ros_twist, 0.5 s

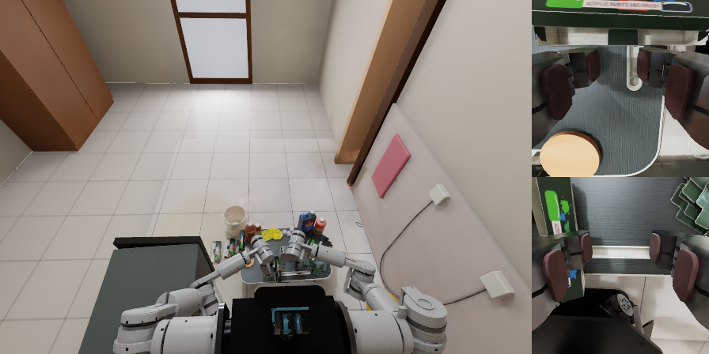R 441 -129 49, 0 0 -100, 2 -100 0, 83. L 434 -8 15, 0 -19 -98, -100 -1 0, 57. Camera -86 66 1549, 65 -3 -76, -3 -100 2

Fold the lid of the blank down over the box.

right_twist: {linear: {x: 0.000, y: 0.005, z: 0.001}, angular: {x: 0.01, y: 0.00, z: 0.01}}
right_gripper: {position: 0.083}
left_twist: {linear: {x: 0.000, y: 0.000, z: 0.000}, angular: {x: 0.00, y: 0.00, z: 0.00}}
left_gripper: {position: 0.057}
